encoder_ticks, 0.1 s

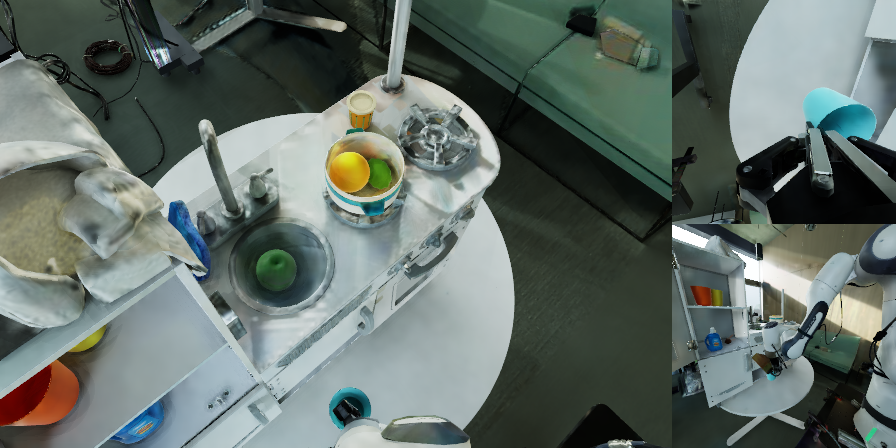R joints 7 10 15 -138 -39 148 142, 483 161 206, 20 -25 -95, 98 7 18, 4. Camera 442 263 1177, 35 -29 -89, -64 -77 0
2129,2161,2219,474,1606,3728,3662,4

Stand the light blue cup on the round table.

2128,2224,2182,462,1532,3798,3725,0
